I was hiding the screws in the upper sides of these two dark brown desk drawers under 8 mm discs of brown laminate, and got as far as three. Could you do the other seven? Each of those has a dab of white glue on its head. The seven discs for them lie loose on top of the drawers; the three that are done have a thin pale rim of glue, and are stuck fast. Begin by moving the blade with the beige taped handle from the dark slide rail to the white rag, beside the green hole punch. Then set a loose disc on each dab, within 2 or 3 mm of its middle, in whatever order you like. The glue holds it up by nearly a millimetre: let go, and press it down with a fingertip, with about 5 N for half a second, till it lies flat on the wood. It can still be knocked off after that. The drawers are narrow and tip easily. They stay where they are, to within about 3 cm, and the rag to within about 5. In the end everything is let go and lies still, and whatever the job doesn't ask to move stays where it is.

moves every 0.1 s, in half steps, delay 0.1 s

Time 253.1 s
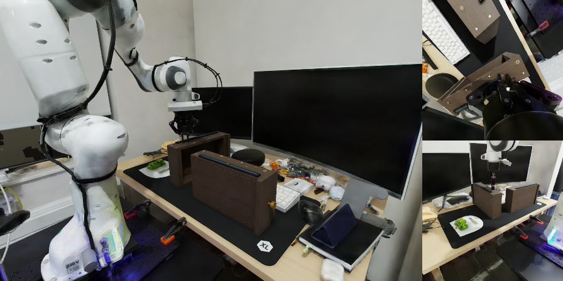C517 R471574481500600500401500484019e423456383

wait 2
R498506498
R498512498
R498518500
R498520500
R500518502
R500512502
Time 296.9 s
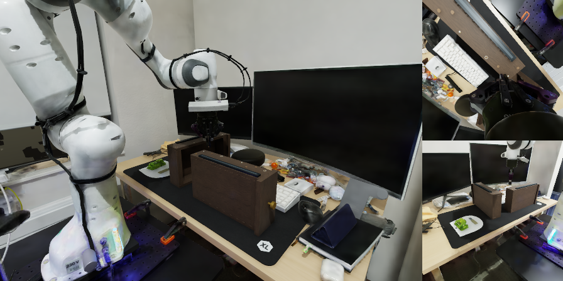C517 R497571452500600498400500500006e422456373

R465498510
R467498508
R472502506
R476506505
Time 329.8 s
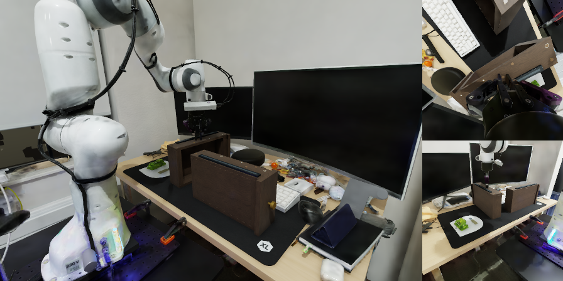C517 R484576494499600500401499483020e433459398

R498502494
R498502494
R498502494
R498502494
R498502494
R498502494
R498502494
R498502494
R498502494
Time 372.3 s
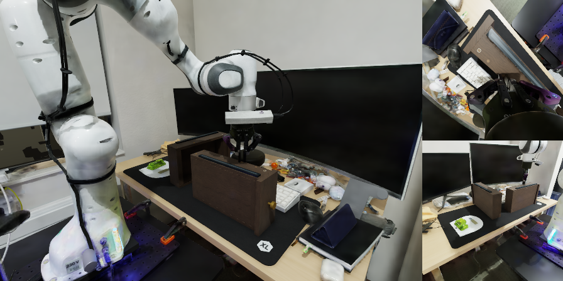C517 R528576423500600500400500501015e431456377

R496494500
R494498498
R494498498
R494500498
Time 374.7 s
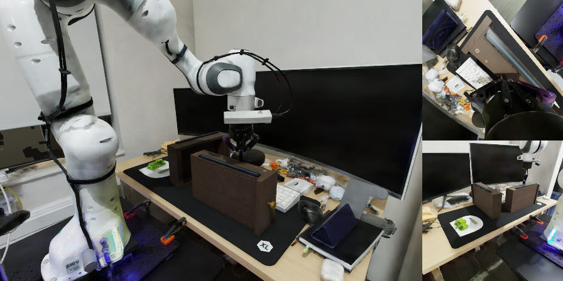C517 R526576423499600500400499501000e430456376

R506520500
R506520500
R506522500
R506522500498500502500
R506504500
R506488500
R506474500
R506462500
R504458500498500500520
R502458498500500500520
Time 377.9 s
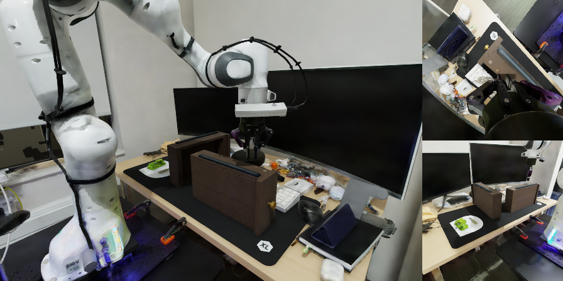C517 R534570414500600499400500503019e431456376

R523520489
R520524493
R518524497504496498500
R518522501504496498500
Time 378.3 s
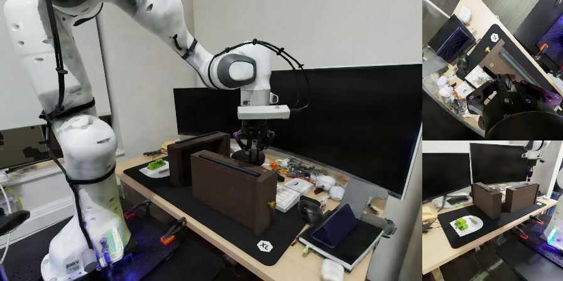C517 R535572412499600498400499503019e432456377

R518518503506496496500
R518514503506496496500
R518512503506496496500
R516512503506498496500
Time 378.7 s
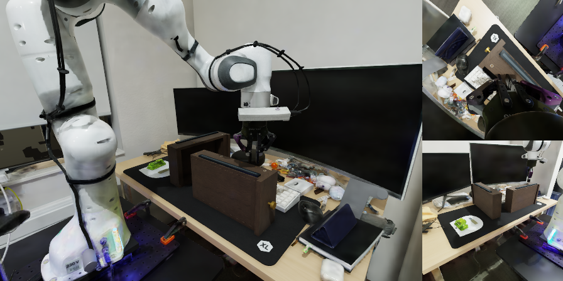C517 R535573412498600497400498502019e433456377

R516512503506498496500
R512512503506498498500
R506510502
R502506502
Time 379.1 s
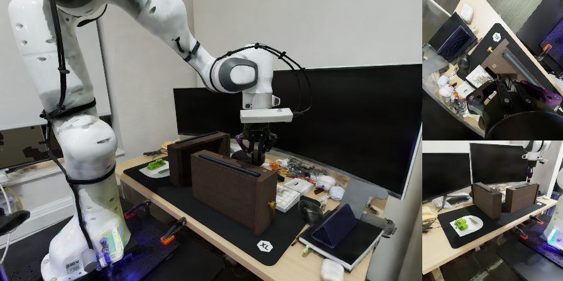C517 R537574412500600499400500501019e434457378

hold
R498498504
R498498502
R498498502
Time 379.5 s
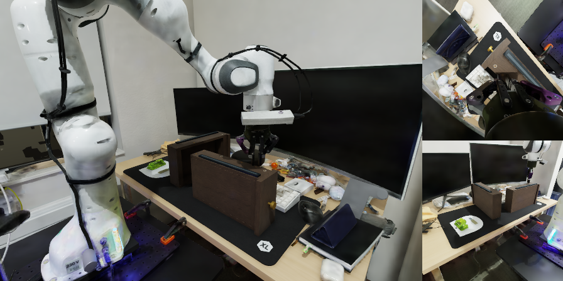C517 R538574412500600500400500501019e435457378

R498498502
R498498502
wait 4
R498504502
R498510500
R498516500
R498518498
R500516498
R500514498
R502510498
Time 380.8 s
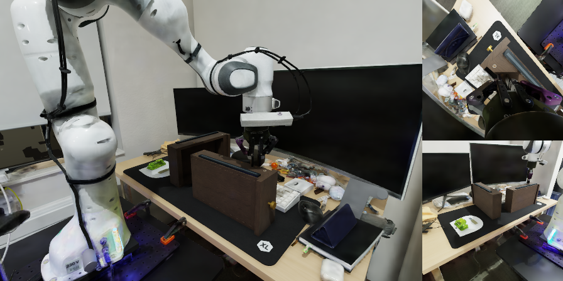C517 R537575413500600500400500501019e435457379

R502510498
R502508498
R502508498
R502508498
R502506498
R502504498
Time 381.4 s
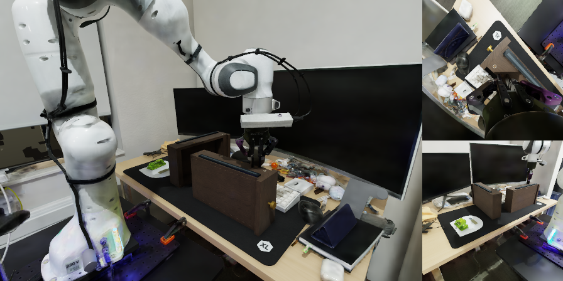C517 R537576413500600500400500501019e435457379

hold
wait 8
R502502498500500500480
R502502498500500500480
R500502498500500500484
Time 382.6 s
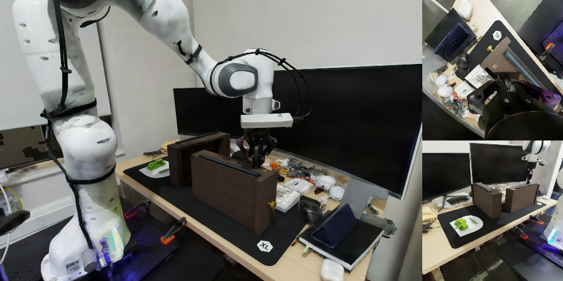C517 R538576413500600500400500501011e435457379

R494502500498500502494
R494502500498500502494
R494502500498500502494
R494502500
R494502500
R494502500
R494502500
R494488500
R494474502
R488462529
R485452555
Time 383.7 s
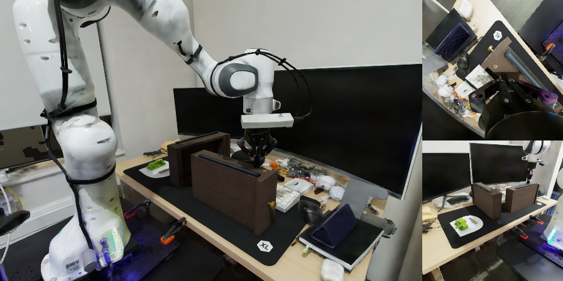C517 R537576413499600500400499501006e436457379

R491452552
R492454564
R490460569
R487466583
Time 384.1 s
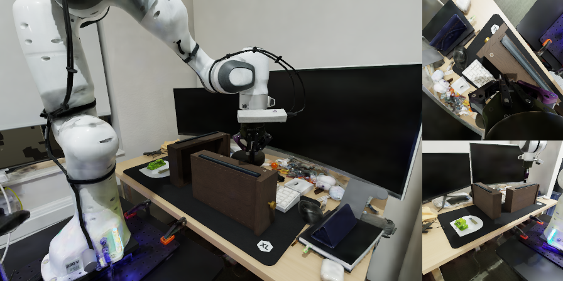C517 R535574421498600499400498499006e435457380

R492468564
R494472570
R495474574
R495476588
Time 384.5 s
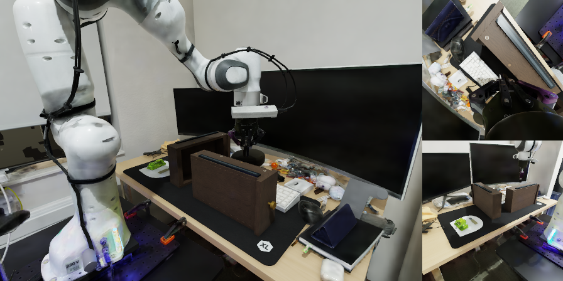C517 R532573432499600499400499499006e435457382

R498476570
R497478576
R495476580504506500494
R492476592504506500494
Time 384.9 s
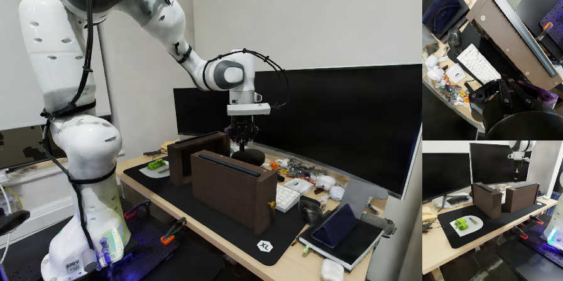C517 R529573442500600498400500499006e436457386

R497476574504506500494
R497476578
R497476582
R492476596
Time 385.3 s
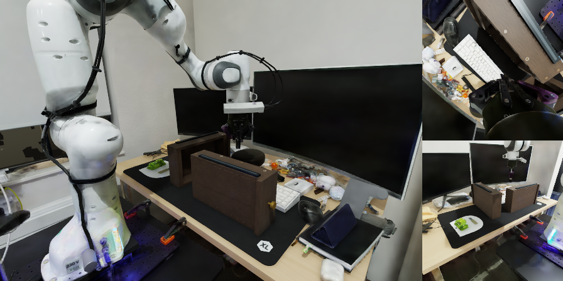C517 R527573453499600499400499499006e438458390

R495476576
R495476580
R495476584
R492476596
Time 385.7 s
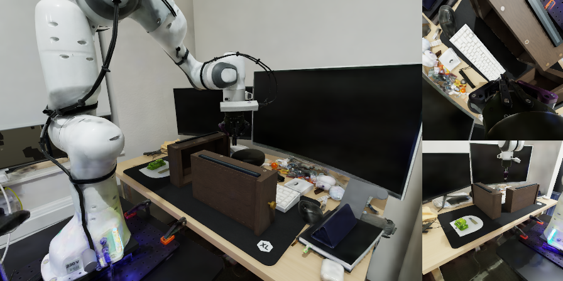C517 R524574464500600499400500499006e440459394

R495476576
R495476580
R497476586
R494474598
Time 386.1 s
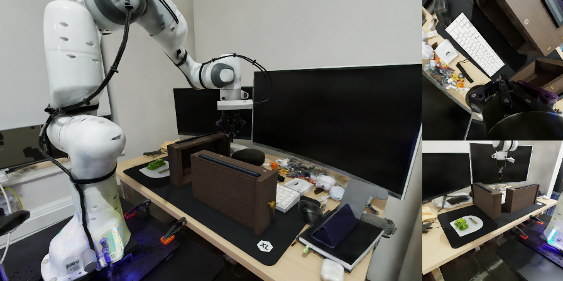C517 R522574475500600499400500499006e441461399

R497474578
R495476582
R495476586
R492474600
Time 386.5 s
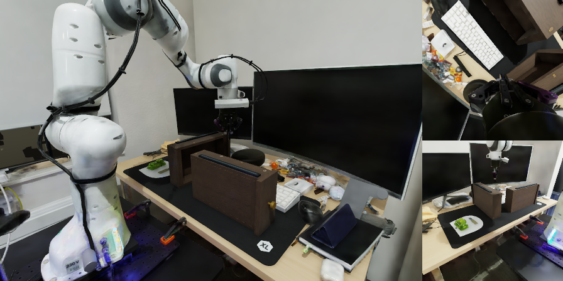C517 R520574485500600499400500499006e443463405

R495474580
R495476584
R495476588
R492474596
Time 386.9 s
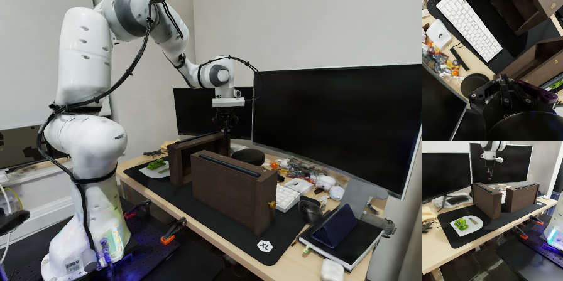C517 R517574496500600499400500499006e445465410

R492474596
R495474588
R497474574
R502474558
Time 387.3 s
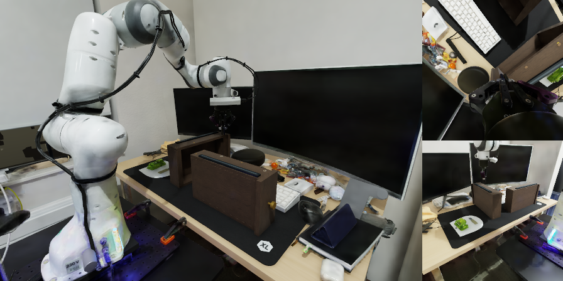C517 R514574508500600499400500499006e446469416

R503476548
R503478542
R502478538
R502478536
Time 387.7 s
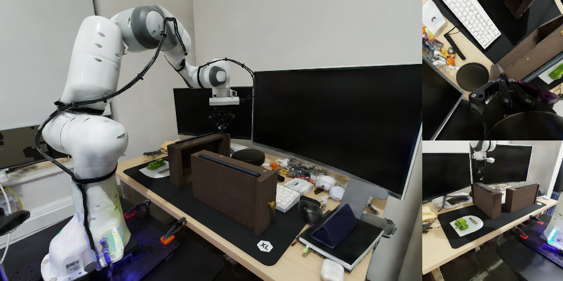C517 R514575513500600498400500499006e447471420

R500482530
R502484526
R503482520
R503480518504504500494
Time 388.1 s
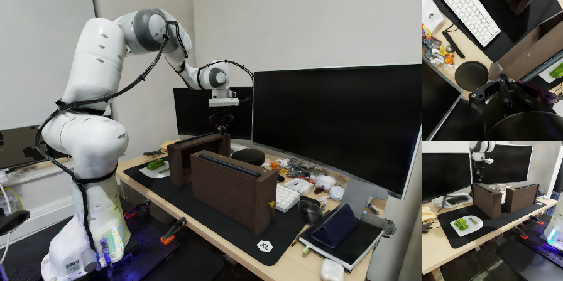C517 R513576515500600498400500499006e448473422

R505480518504504500494
R503480518504504500494
R505480516504504500494
R505480516504504500494
R505480516504504500494
R503480516504504500494
R505480516504504500494
R503480514504504500494
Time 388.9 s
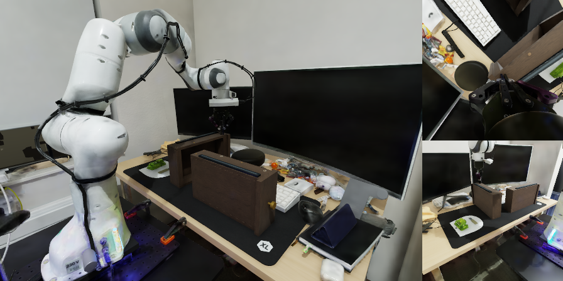C517 R513576516500600498400500499006e448473422

R503482508
R502488502
R500494498
R500498496
